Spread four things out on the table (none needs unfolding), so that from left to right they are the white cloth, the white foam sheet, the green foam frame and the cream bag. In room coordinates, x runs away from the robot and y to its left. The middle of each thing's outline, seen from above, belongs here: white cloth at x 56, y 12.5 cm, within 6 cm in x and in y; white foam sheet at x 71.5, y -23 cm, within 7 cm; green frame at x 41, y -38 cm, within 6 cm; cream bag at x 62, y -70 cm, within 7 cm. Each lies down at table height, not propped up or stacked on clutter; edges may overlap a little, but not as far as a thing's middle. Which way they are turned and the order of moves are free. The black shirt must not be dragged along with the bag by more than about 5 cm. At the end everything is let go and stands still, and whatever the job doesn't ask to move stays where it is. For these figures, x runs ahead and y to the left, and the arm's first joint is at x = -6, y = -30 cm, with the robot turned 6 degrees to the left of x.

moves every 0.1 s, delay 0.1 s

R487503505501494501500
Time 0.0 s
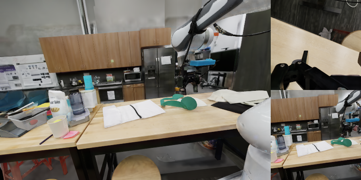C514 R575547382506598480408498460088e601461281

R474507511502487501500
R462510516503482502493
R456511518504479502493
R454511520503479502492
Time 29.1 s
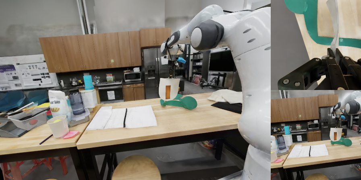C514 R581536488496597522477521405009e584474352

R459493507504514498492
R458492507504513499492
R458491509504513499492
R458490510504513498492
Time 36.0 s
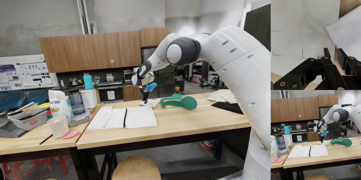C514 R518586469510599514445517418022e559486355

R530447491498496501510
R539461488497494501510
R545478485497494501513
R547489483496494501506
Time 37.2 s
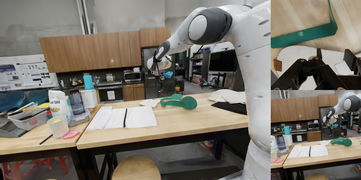C514 R555565462506600505454507411046e577471345

R539502480497494504500
R534502482497494504500
R527502484498495504500
R516502488499496503500
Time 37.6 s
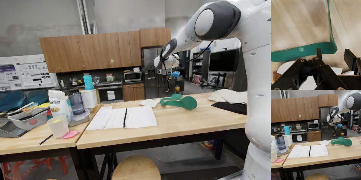C514 R568566458504600501458503409046e581468342

R512502490499496503500
R509502491499496503500
R510502492499497503500
R510501493500497503500
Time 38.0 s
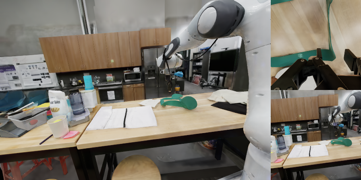C514 R572566456503600500461501408046e583467341

R510501493500498503500
R508500493500498502500
R508500493500498502500
R507500493500497502500
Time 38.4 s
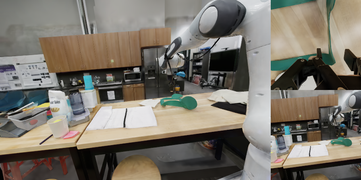C514 R576566455502600499461500408046e584467341

R505501494500498502500
R503501495
R500501496
R499500497
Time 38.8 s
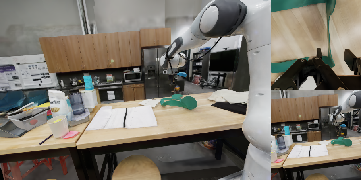C514 R578566455502600498462499408046e585467340

R499500497
R499500497
hold
hold
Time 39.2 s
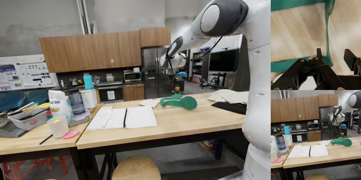C514 R578566454501600498463498407046e585466340

hold
R499501503
R499501503
R499501503
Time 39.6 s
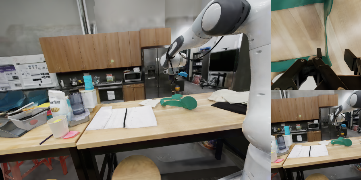C514 R578566453500600498463498407046e586466339

R499501503
R499501502
hold
hold
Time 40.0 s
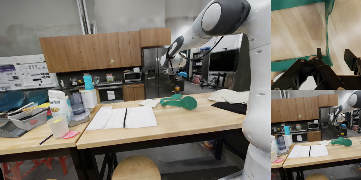C514 R577566453500600499463499407046e586466339

hold
R502515501500498500500
R505529502500497500500
R508542502500496500500
R509547503500496500500
R507537504500497500500
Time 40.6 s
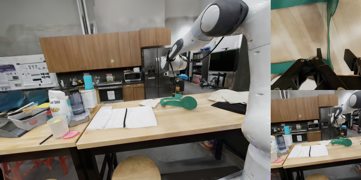C514 R578573453500600500466500406046e585467340

R504532504
R502527504
R501524503
R501523503
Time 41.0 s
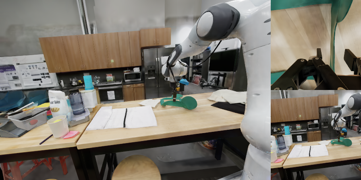C514 R580583453500600500467500406046e584469344

R501516503
R500514503
R500512504
R500512504
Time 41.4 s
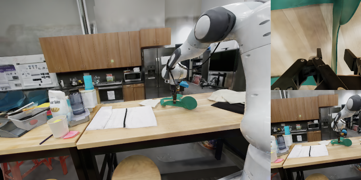C514 R580587453500600500467500405046e584470346

R500513503
R501513503
R501513503
R501511503
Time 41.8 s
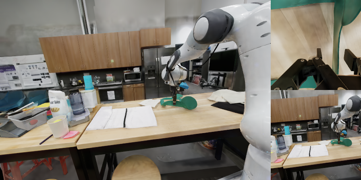C514 R580590453500600500467500405046e583470347

R500508503500499500460
R500505503500499500460
R500504503500499500460
R500503503500499500467
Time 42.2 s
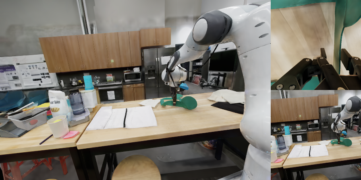C514 R580592453500600500468500405029e583471347

R500503503500499500476
R501503503500500500486
R500502503500500499495
R500501502
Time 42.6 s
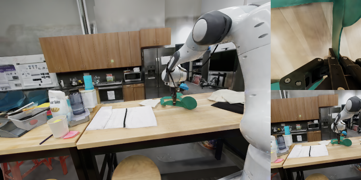C514 R580592454499600500468500405003e583471348

R500501502
R500501502
R500501502
hold
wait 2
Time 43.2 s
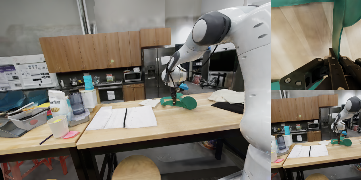C514 R580592454500600500468500405003e583471348

hold
hold
hold
hold
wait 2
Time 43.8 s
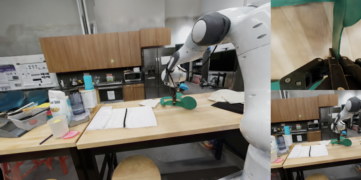C514 R580592454500600500469500405003e583472348

R500495488
R499489477
R498489464
R497489450
R496490441500501502498
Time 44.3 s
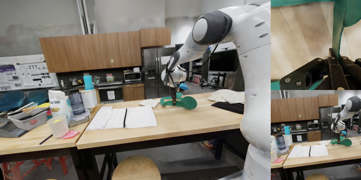C514 R580592452501600500468500405003e583470346

R496491437
R496491436501502502498
R496491436
R496491436
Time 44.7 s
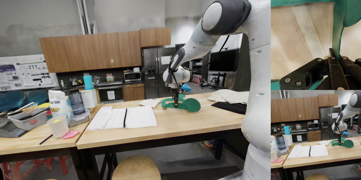C514 R579592439502600498468499405003e586465337

R495491437502501502498
R495492438502502502498
R494492438502502502498
R494492439502501502498
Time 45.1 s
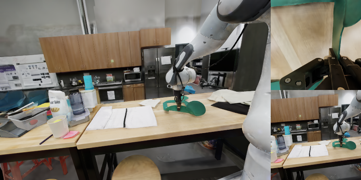C514 R578592424502600498466499406003e590461327

R493492439502501503498
R495492453503501503498
R495492457503501503498
R496493461503501502498
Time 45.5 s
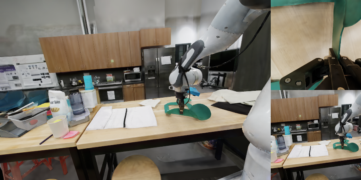C514 R577591411502600497466498406003e594459317

R496493462503501502498
R496494470503501502498
R497495474503501502498
R498497477503501502498
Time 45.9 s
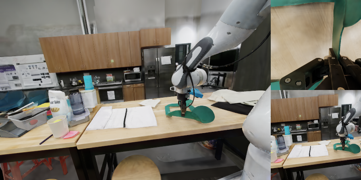C514 R576591403502600497465498406003e597458310

R498498478503501502498
R498498480503501502498
R499498481503500501498
R499498481
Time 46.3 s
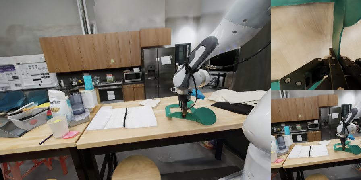C514 R575592399501600498465498406003e598458307

R499499481
R500499482
R501499484
R501499486
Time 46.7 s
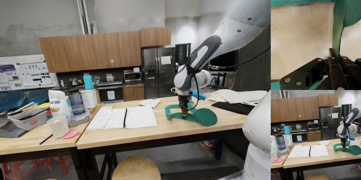C514 R575592397501600499465499406003e599458305

R501499488
R501499489
R501498490
R501498490
